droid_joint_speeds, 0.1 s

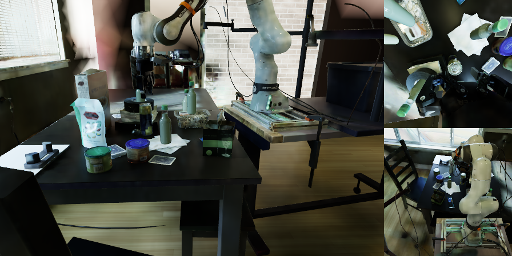R joints 5 23 -1 -114 -2 136 32, 603 37 187, -1 -3 -100, 43 90 -3, 78. Camera 649 1162 402, -21 -93 -32, -98 22 0

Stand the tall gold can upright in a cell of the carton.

[-0.03, 0.06, 0.00, 0.03, 0.02, 0.03, -0.05, 0.11]
